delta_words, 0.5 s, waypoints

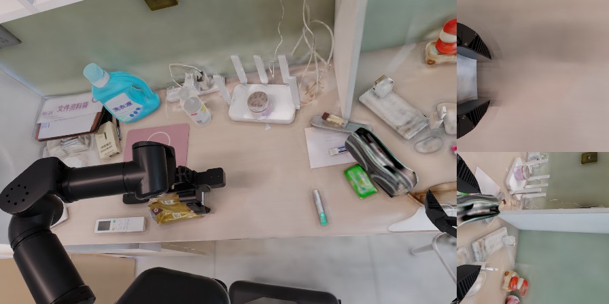R 258 718 186, -28 27 92, 96 -1 29, 94. L -358 924 228, 4 100 -6, 6 -6 -100, 59. Camera 939, -27 89 37, 96 29 0

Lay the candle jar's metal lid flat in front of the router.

L right 43 up 53 away 35 ccw 2 tipright 1 open 1
